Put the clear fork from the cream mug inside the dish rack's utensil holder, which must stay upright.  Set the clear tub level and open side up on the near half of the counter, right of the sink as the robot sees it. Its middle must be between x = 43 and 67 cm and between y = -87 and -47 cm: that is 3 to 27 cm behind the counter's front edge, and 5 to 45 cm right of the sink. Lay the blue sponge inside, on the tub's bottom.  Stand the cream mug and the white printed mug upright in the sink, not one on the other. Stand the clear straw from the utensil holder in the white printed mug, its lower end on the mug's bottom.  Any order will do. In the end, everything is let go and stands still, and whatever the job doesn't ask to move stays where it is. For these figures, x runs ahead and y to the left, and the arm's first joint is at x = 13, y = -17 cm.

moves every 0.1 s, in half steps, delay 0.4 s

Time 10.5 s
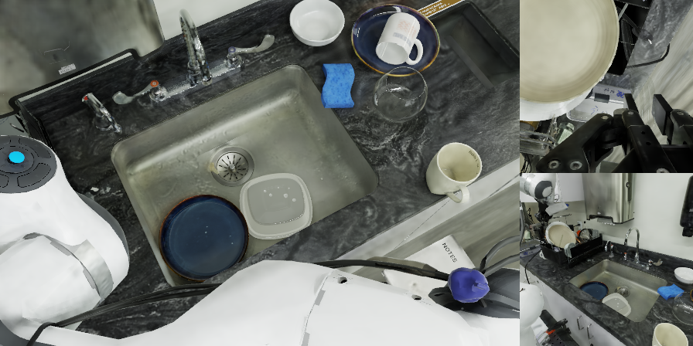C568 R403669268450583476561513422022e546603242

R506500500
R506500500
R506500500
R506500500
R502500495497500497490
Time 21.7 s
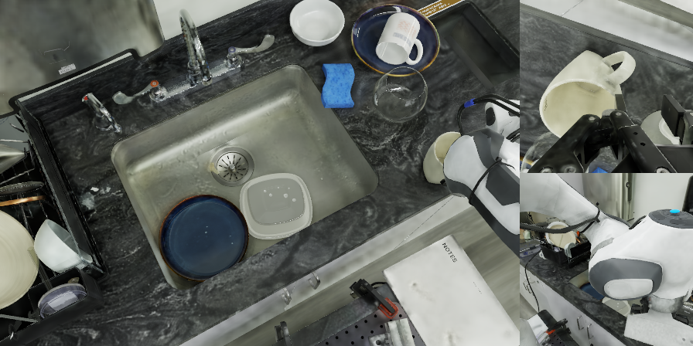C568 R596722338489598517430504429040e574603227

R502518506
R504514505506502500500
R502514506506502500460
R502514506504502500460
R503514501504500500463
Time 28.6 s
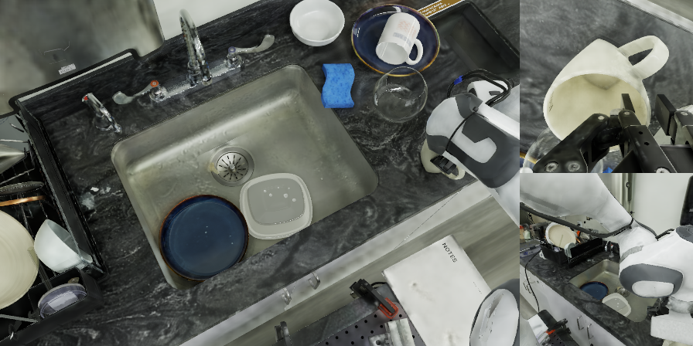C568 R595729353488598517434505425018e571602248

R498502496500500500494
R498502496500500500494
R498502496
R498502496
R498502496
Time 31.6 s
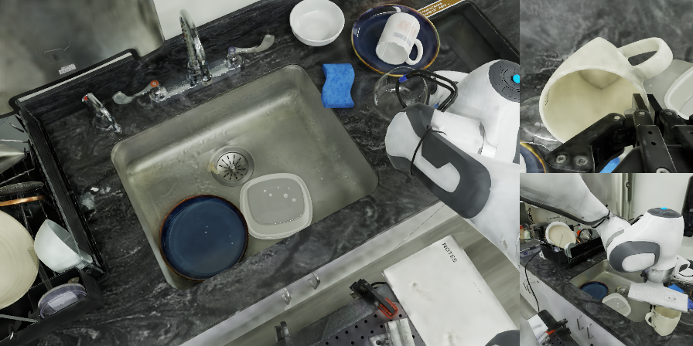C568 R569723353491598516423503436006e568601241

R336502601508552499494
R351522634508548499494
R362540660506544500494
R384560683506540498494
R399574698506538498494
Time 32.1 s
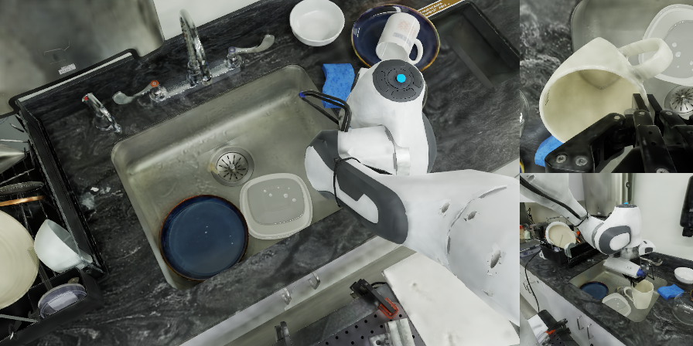C568 R539723355496598518410504457006e562602245

R411590700506536500494
R418604697506534500494
R432610672506524500494
R442612651506514500494
R457586619508508499494
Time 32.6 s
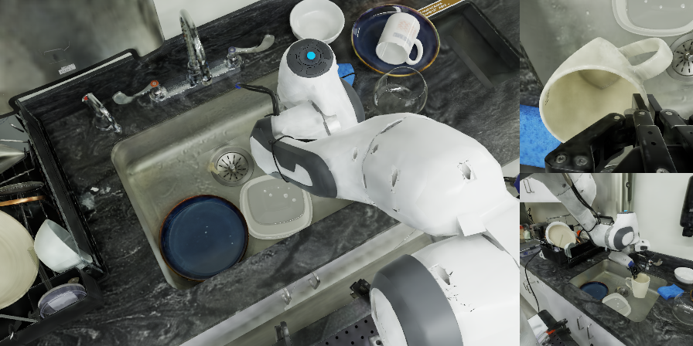C568 R517734374502598519402505481006e550608268

R469558594508506499494
R478520574508506499494
R484490561509506501494
R486474551509504501494
R488468546509504501494
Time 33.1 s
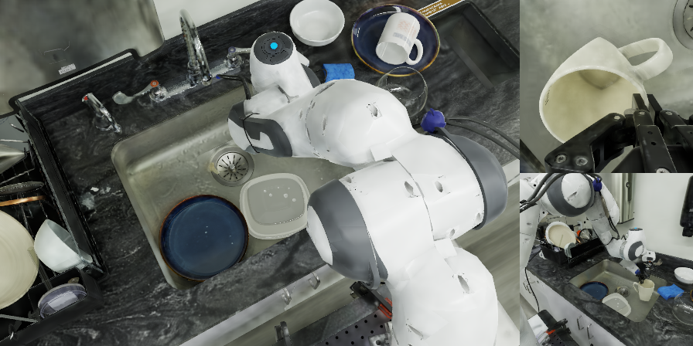C568 R508758393504598517401506490006e540626292

R491470541507504501494
R492472540507504501494
R494478533506504500494
R496486521
R499498509
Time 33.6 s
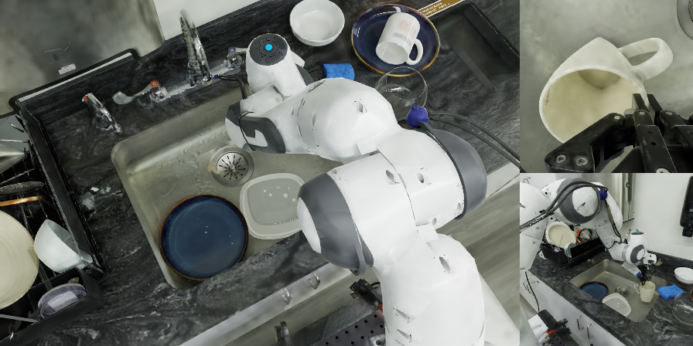C568 R506761398504598518401506491006e538631296

hold
R501504497
R503502497
R503498497
R501496497
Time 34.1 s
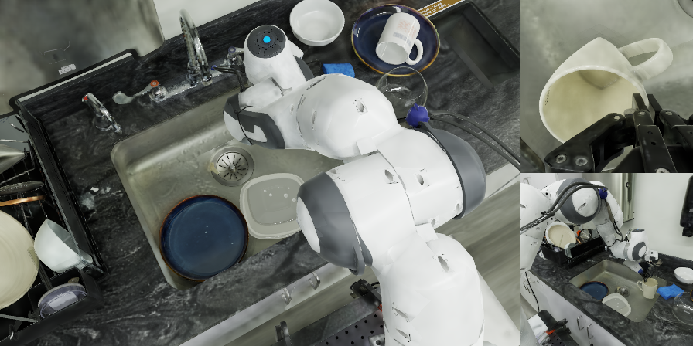C568 R505758402504598522400505493006e538631296

R501496497
R501498497
hold
hold
hold
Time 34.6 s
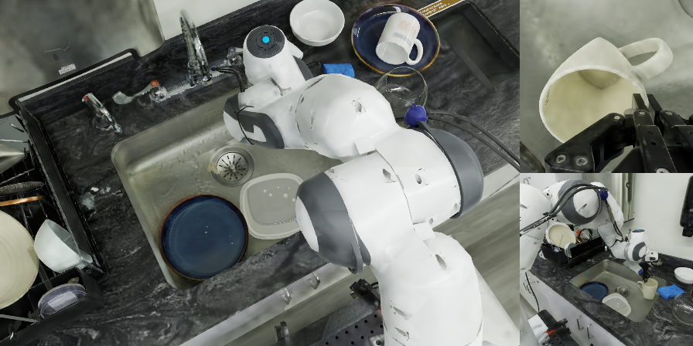C568 R505758402504598521400506493006e537632296

R499514498
R499528498497500499494
R497544499496500500494
R496556500
R493552505496500500494
R492542507
R491526510
R493514509
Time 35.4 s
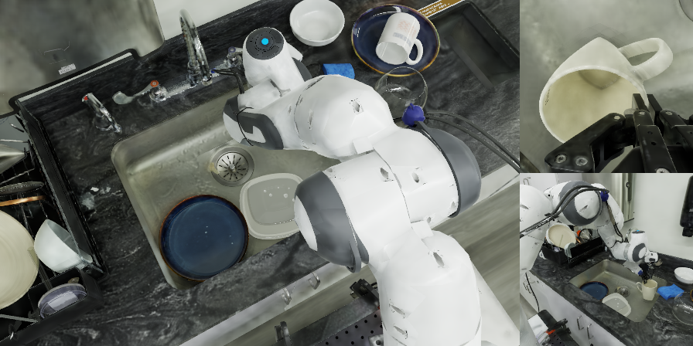C568 R505762401505598519400507493006e537633297

R494512507
R496512506
R497512503499502503531
R496512502499502503531
R498512501499502503529
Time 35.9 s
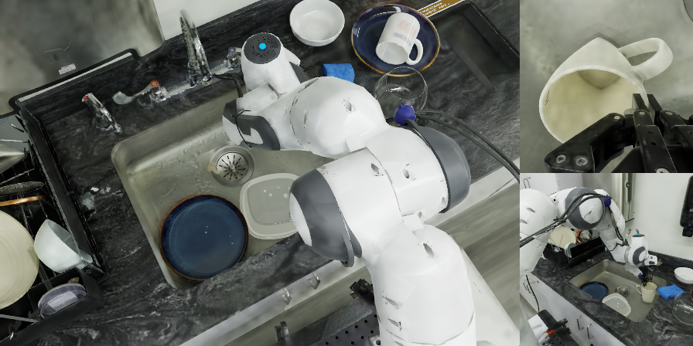C568 R505766401506598518401507493006e536636299

R497510499499502503519
R499506498499502503510
hold
hold
hold
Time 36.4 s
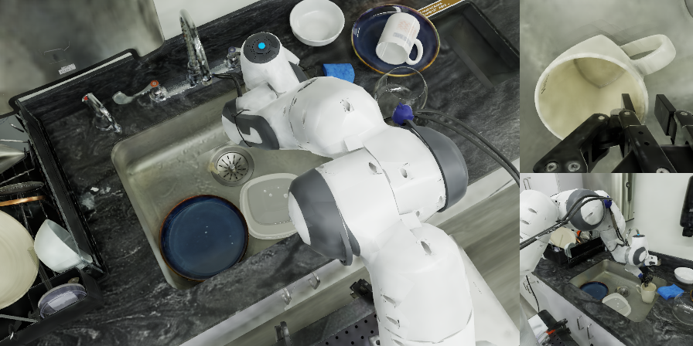C568 R505767402506598518401507493037e536637300

hold
hold
hold
hold
hold
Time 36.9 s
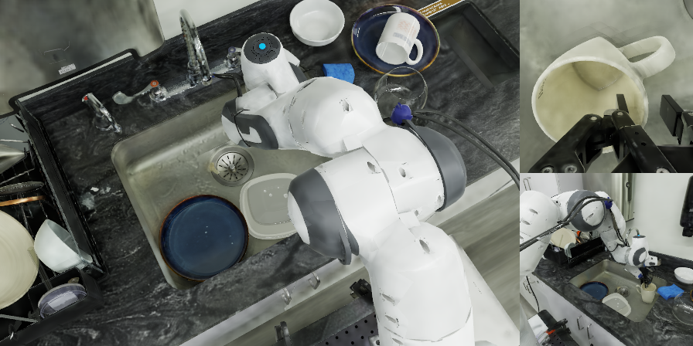C568 R505767402505598518400506494037e536636299

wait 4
R497472493
R495446489
R489416451499498498491
R482394408498496494491
R476408355495496489479
R471428316493496483487
R471458296494496481477
R476482292496498480487
R479502299495492467486
R480514307496488454500
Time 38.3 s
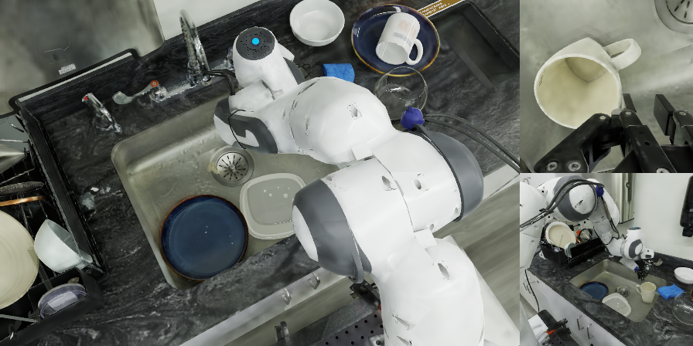C568 R497754392504598519401506490015e535627290

R475526320497484445500
R468534332498480441500
R470536357501482444500
R473540379502482447500
R485534420504488457500
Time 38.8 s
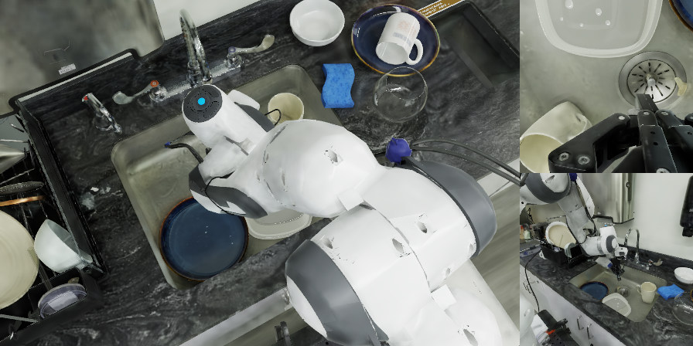C568 R487755356521596515405524481000e530618275

R490526454504492466500
R498514490506498478500
R505504511507500484500
R508498519509502490500
R509494518509502490500
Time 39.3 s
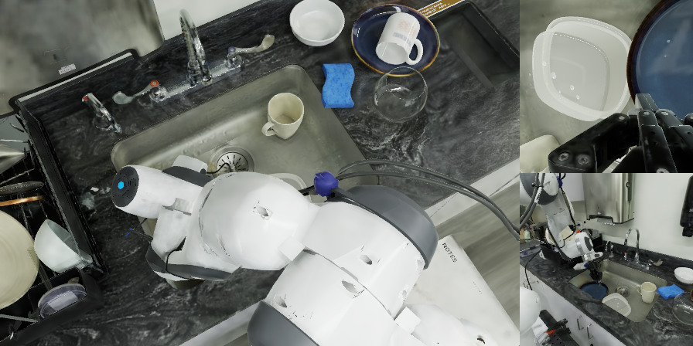C568 R480762329544588516418547468000e520619268

R509494516510502492500
R509494516508502493500
R505496513506502493500
R503498507504500494500
R502500504
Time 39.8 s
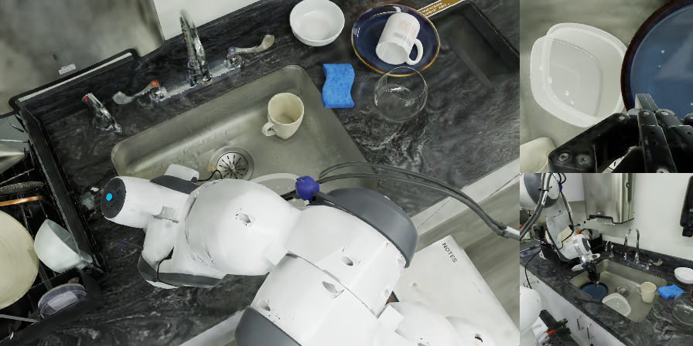C568 R480763329547586517420550468000e517621268

hold
hold
hold
hold
hold
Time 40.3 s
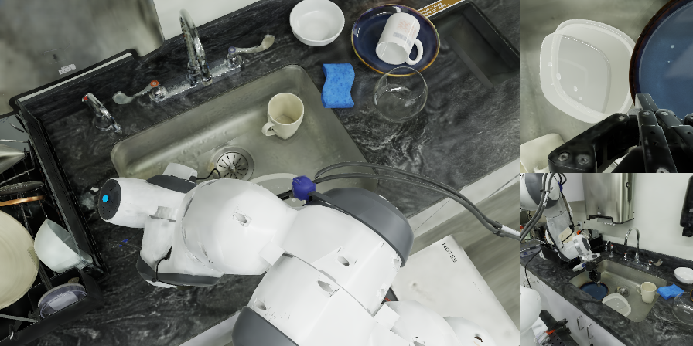C568 R480763330550584519421554470000e516622268

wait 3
R510514503
R519530505
R532554511
R543576515
R542582513
R541582511500500506500
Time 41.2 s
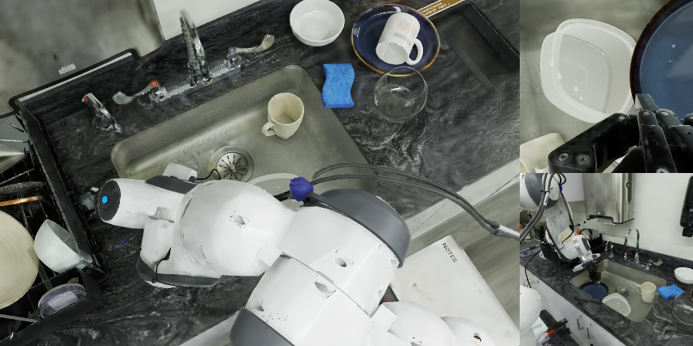C568 R481764331551584519422555470000e515623269

R531564507499502507500
R520546503499502509500
R514528503499500507500
R512516504500500506500
R521512509502500504500
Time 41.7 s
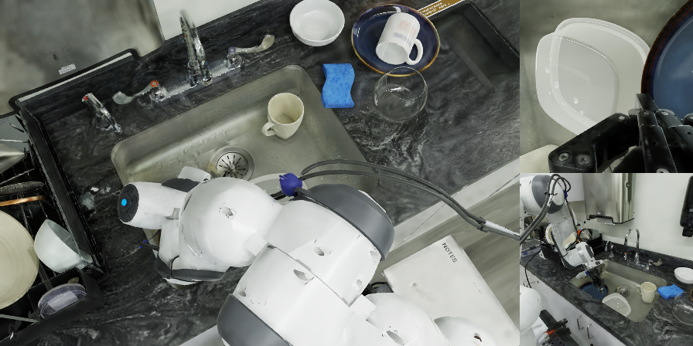C568 R488774334553582520423557470000e512627272

R531512513503500501500
R546514518503500497514
R554518521504500494507
R562520525504500490513
R567522527506502489500
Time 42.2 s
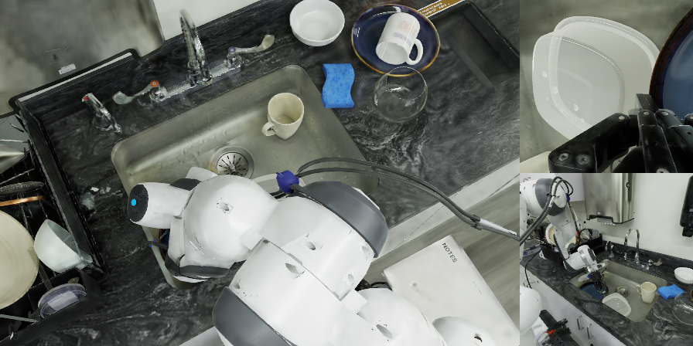C568 R492777336554582520424558470000e511629273

R572522529506502487516
R572522529507502484509
R570520528506500487512
R565518528504500490505
R557514524502500495505
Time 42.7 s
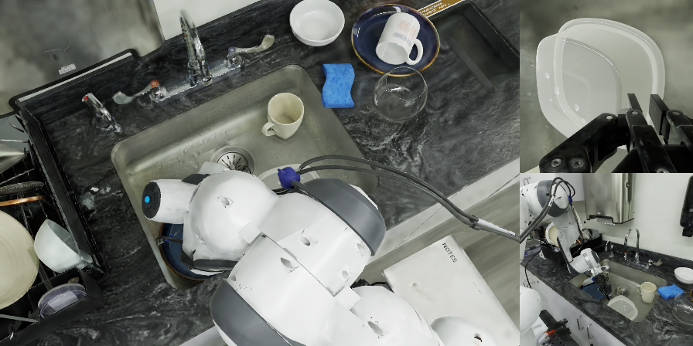C568 R502778342560577523428564472017e511631275

R550512523
R536510515
R527512508
R518514501
R520514501
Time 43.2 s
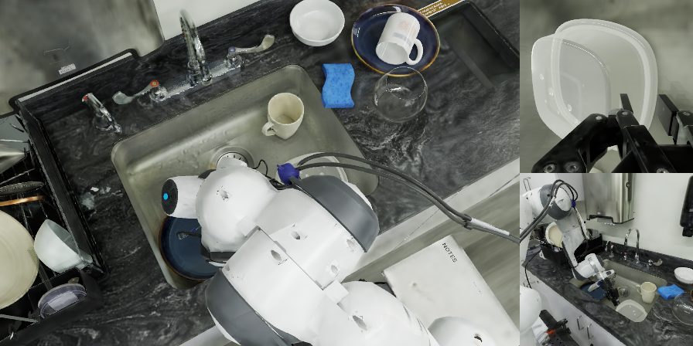C568 R515780349567570525435571475031e509634278

R520514501
R520514501
R519514499
R521512498
R521510498
R521506498
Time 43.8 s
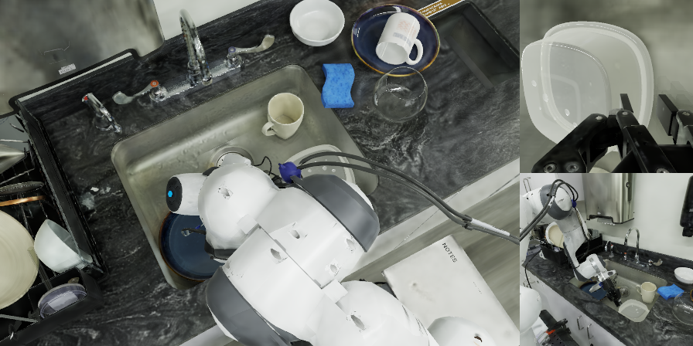C568 R516780350566570526435571475030e509634278

R520506496
R520506496
R520506496
R520506496
R520506496
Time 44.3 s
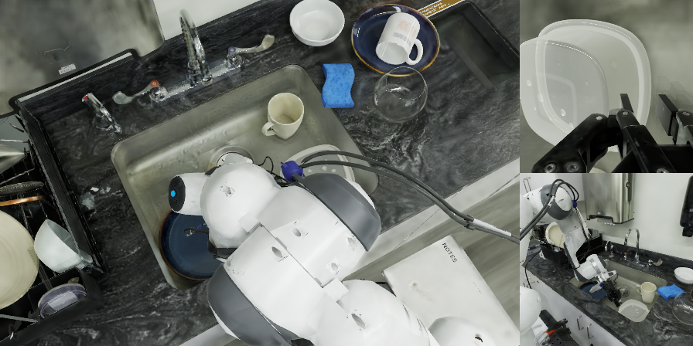C568 R516781350565571526433570474030e510634278

R520506496
R520506496
R520506496
R517500493497502499506
R511496491497502499506
R512484493497502499513
R515470494499502498508
R517454495498504496514
R523440497500504494508
R532428498503504486506
R541422501504502479500
R546426503508502467500
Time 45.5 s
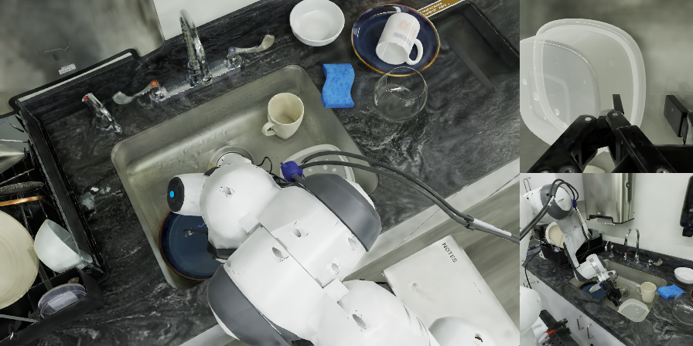C568 R515780350564572526433569474046e510633278

R550434506511502459500
R550448506515502451500
R545462510518502448500
R536478514519502447500
R526488515520502449500
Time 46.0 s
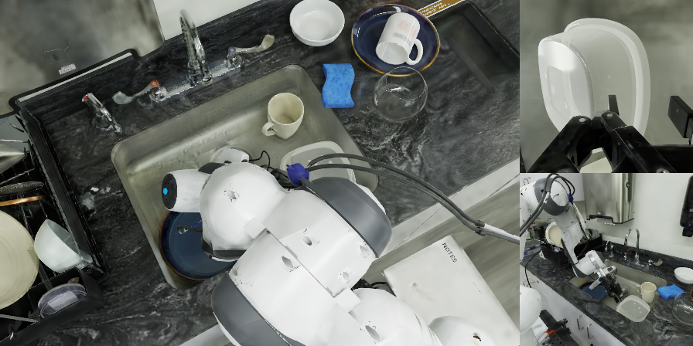C568 R517771351570565528439576477052e511631275

R519488516520500453500
R515486516518500458500
R510474515512500471500
R507462512508502482500
R504446509504502490500
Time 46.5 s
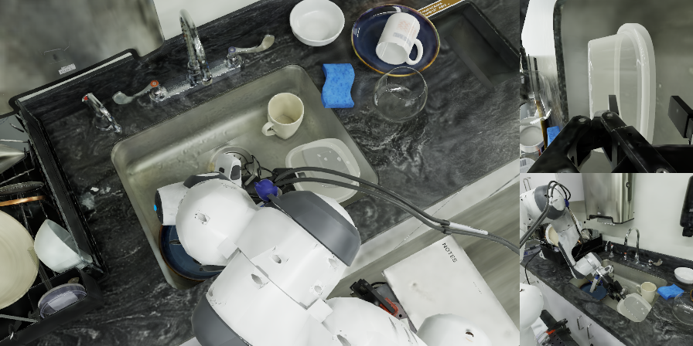C568 R525763352586540533463592485052e504636272

R500430506
R500426500
R500426494498500496500
R498444486
R495462478
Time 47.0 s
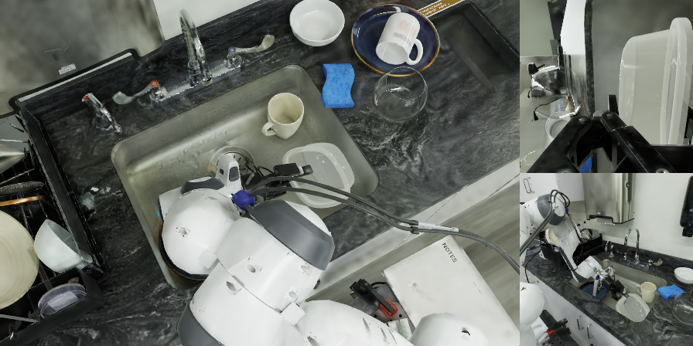C568 R530757356591523535478597493052e500642272

R494478474495500498460
R492484475495500498460
R492486475495500498460
R491486478495500498461
R492488480496500500472
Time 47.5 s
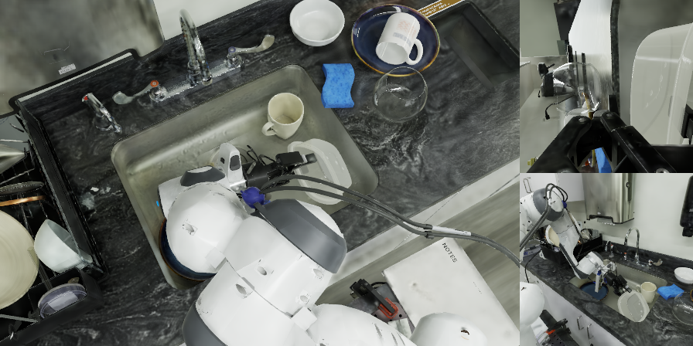C568 R531750358591522535479598495050e501638271

R493492483496500502482
R497498488497500503490
R500504494497502503491
R501510497497502503492
R500512500499502503492
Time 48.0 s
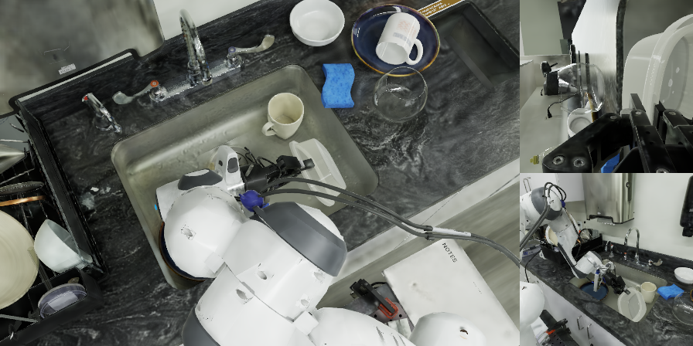C568 R530747356591520536481598494010e502637269

R500512500499502503492
R499510503
R499510503
R499510503
R499510503
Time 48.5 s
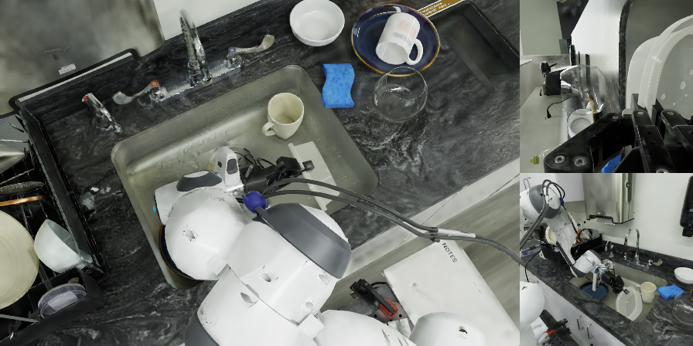C568 R530747355591521535481598492008e503635269

R499510503
R499510503
R499510503
R499510503
R499510503
R499510503
R499510503
R499510503
R498510501
R498510501
R498510501
R498510501
R498510501
R496482502
R494454502
R496428512493500516492
R500406522489500531492
R509408529482502551492
R519422527477502565492
R529442523474502573492
R531456518471502577492
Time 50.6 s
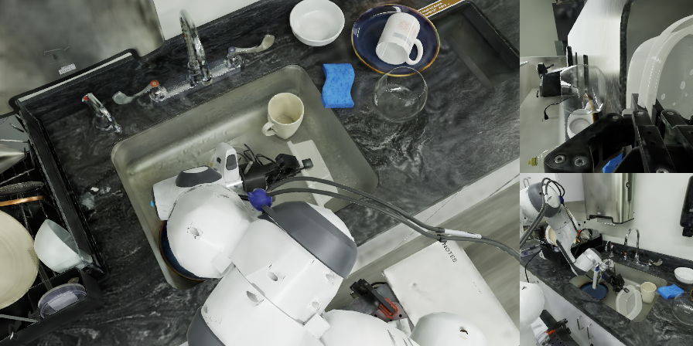C568 R528743357590526534476597491008e508630269

R536466514471500577492
R541474509472500574492
R556478505472498574492
R568482498472498574492
R607482491473498571492
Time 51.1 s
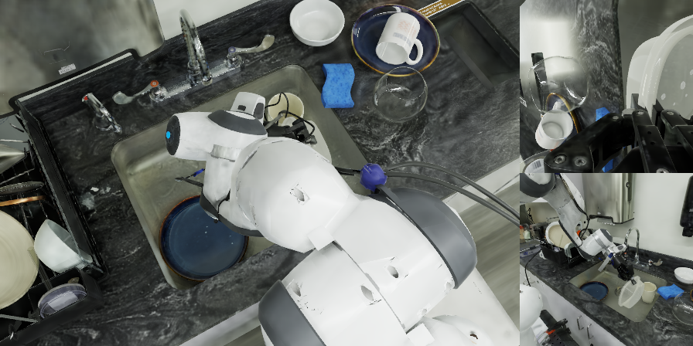C568 R530733366569568524435573478008e530614268

R638480483474498569492
R662482473477498561492
R667484465480496558492
R663488460481496553492
R658490458480496551492
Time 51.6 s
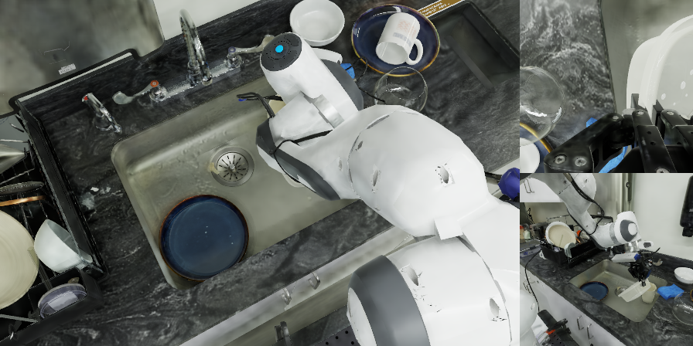C568 R546729370529595508409530471008e550607265

R657490456477496550492
R656486465476494548492
R661490476476494548492
R664496483474494547492
R646530497476492538492
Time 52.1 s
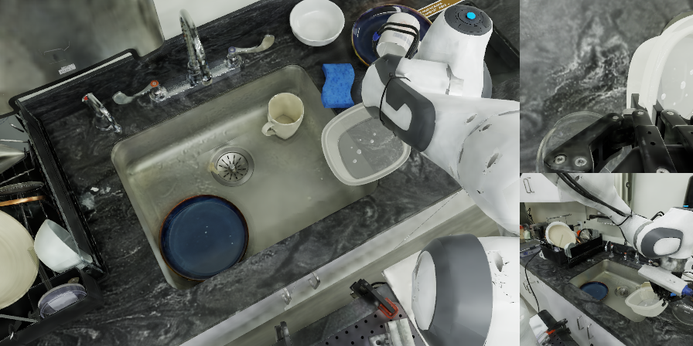C568 R580726365492600498404491472008e562606265

R625562510477492529492
R578576516480490515492
R538578519481490508492
R507552517484490504492
R492524512488490503492
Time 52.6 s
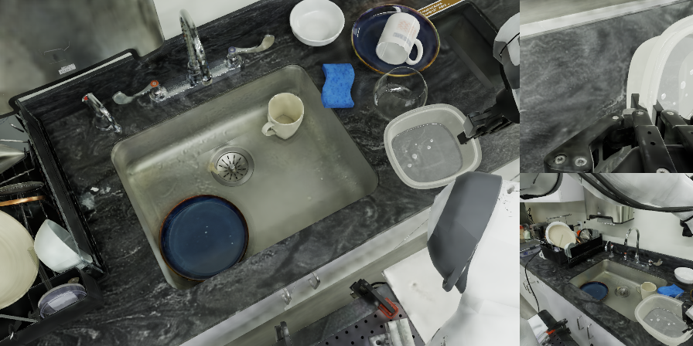C568 R611723359462592492411462474008e568612277

R490504506490492502492
R491494499493494503492
R490492496493496503492
R491496493493496503492
R493498494493496503492
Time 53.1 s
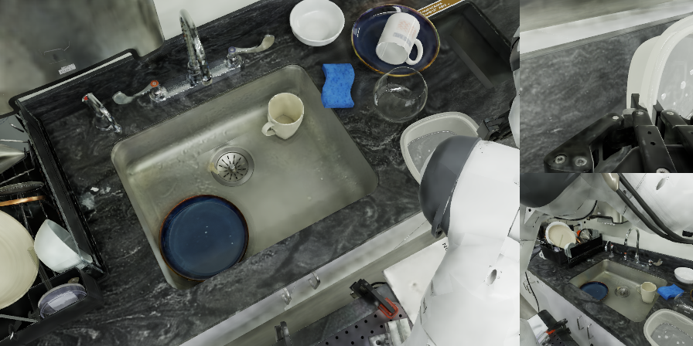C568 R617734362461591487413459474008e571622291

R498502494494498500492
R500504496
R503504497
R505500496
R503498497
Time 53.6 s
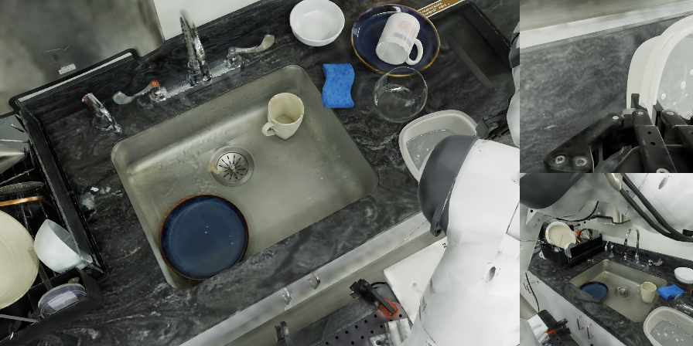C568 R616733362459590484414456473008e571622292

R503496497
R501496497
hold
hold
R497498497
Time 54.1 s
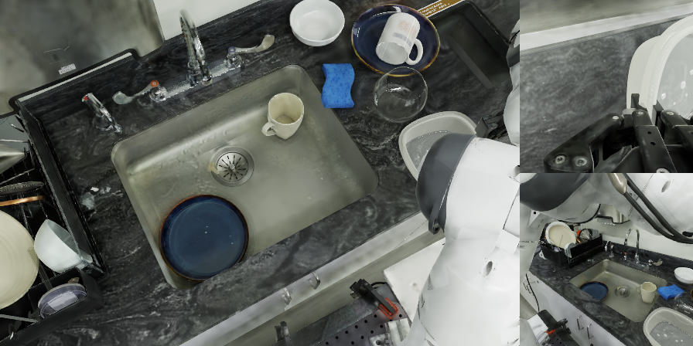C568 R616733362459590483414456474008e571623293

R496498500
R496498500
hold
hold
hold
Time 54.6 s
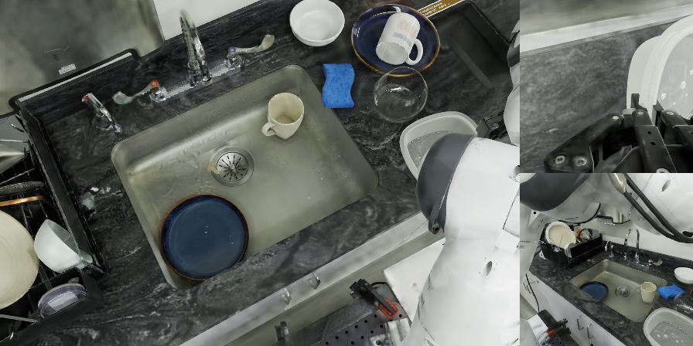C568 R616733362460590483414456473008e571623293

hold
R499514498501500502492
R497530497500500504492
R497546497499500509492
R496562500498500512492
R497560503500500511492
R497552508503500512492
R499534513504500509492
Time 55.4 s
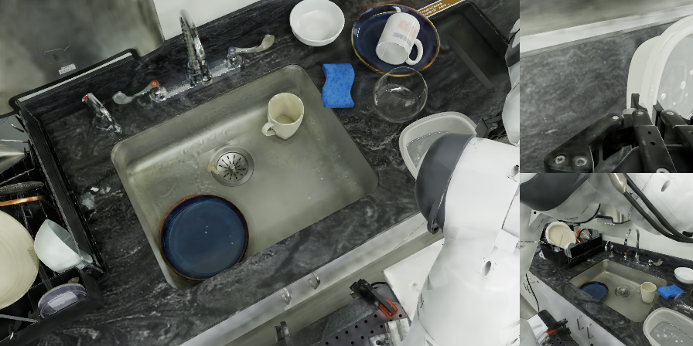C568 R616734361460590482414456474008e571624293

R500520517506498509492
R501510519507498508492
R499508520507498508492
R499508518507500508526
R499510518507500508526
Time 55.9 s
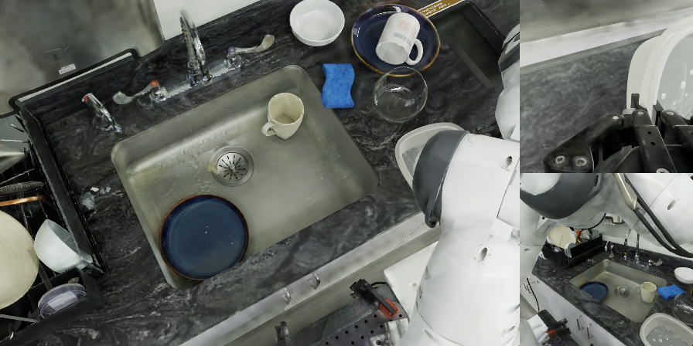C568 R616741359458588479415453476008e572627296

R501510513505500507525
R503508507502500504514
R502506506501500502505
R500502504
hold
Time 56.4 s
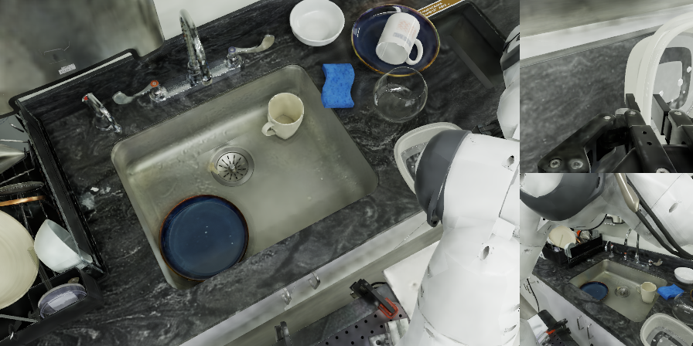C568 R615742361456588481416452475024e572628297

hold
hold
hold
hold
hold
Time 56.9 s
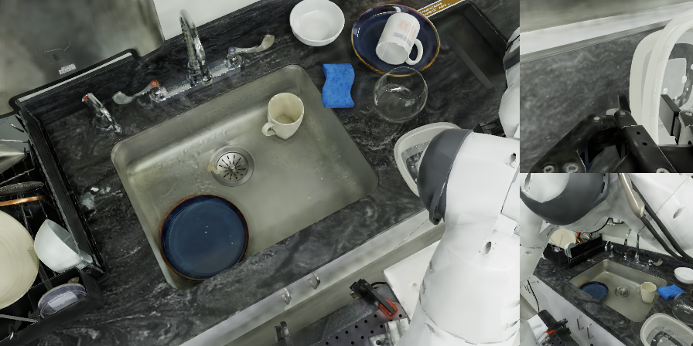C568 R616743362454587482417451474034e574629297

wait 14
R510474504
R522448511
R519424531506512489511
R511408549513526480511
R485416564521542468524
R463430573529552460515
R438450575532560457529
R426460573534562456520
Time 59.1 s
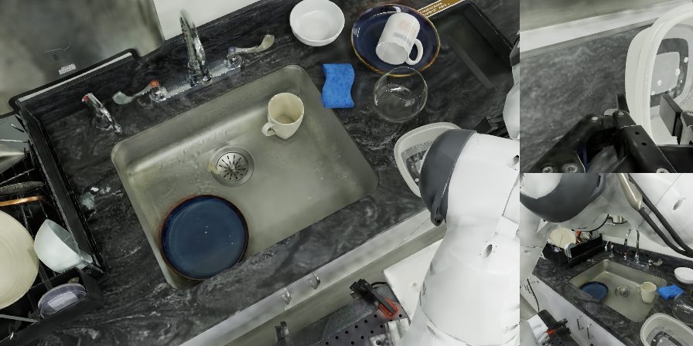C568 R618735365456589486414454479045e572625294

R421468582533562459528
R419472593533558459521
R417478616527548465511
R419482634523540471500
R425490656520532475500
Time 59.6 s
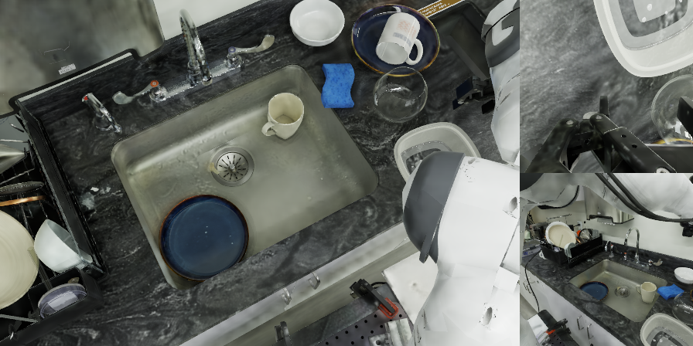C568 R609723383482597515402480507077e562615283

R436498673515528474500
R447506677513524473500
R454514674510522472500
R470518644509516475500
R481518613506512478500
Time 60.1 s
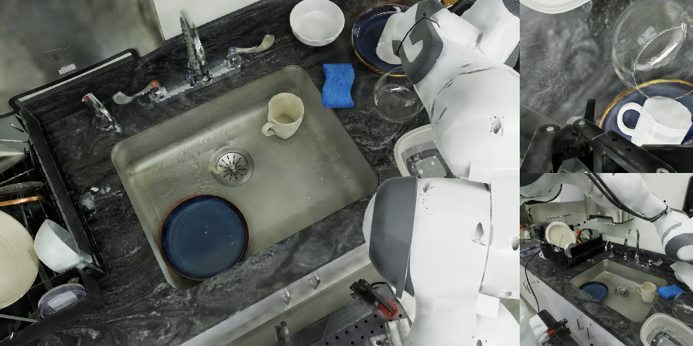C568 R591719402499595530405490530088e552614280

R497516577504506483500
R507510549502502488500
R515506531501500491500
R517504521500500494500
R516504519500498494500
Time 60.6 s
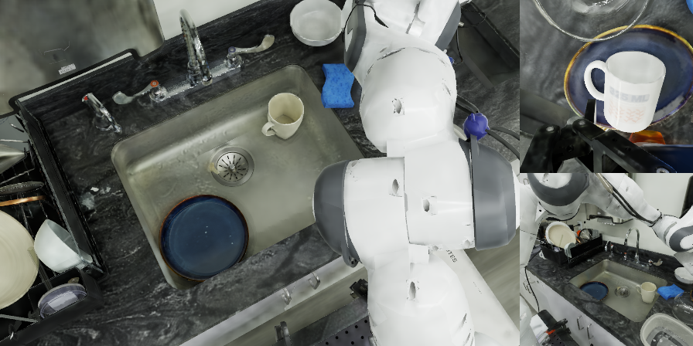C568 R580719426513593535409497542088e542626293

R514508518500498494500
R510510515498498494500
R505510511
R499508507
R495504504
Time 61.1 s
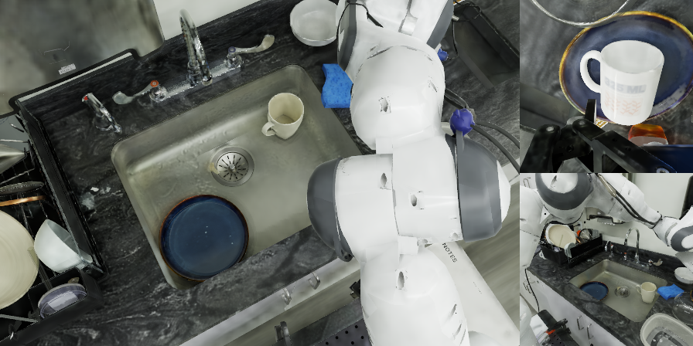C568 R581719428515592536409499542088e540629295

R496500500
R497496497
R498496496
R498498494
R496498495
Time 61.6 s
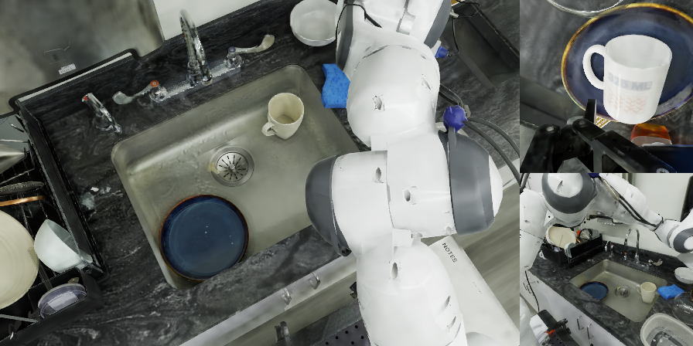C568 R582720430517592535409501542088e540631297

R496498495
R498498494
R498496494
R498496494
R500512500
R502530506
R508554514
R513572523
R518586534
R521592546505500496500
R518586551507500495500
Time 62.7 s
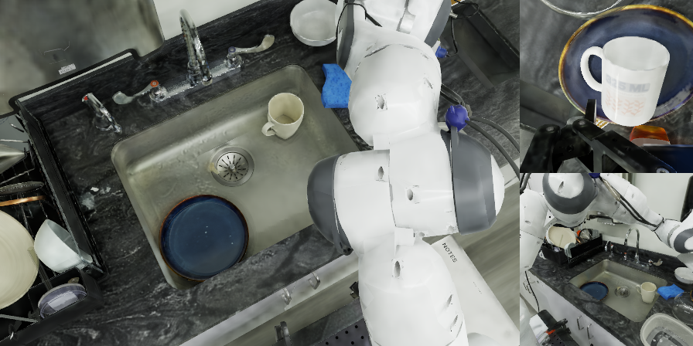C568 R582722430516593534409500542088e541632298

R517578552509500494500
R515560548509500496500
R513544542509500496500
R510528535507498497500
R508516531507498497500
